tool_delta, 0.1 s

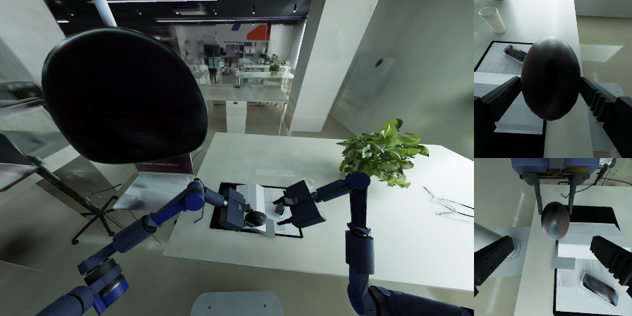R 165 505 276, -71 71 3, 4 0 100, 80. L 59 567 286, 74 68 -2, -3 -1 -100, 61. Base. Camera 754, 0 63 78, 100 0 0

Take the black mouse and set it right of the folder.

R499502508500500500499 L500500500500500500459
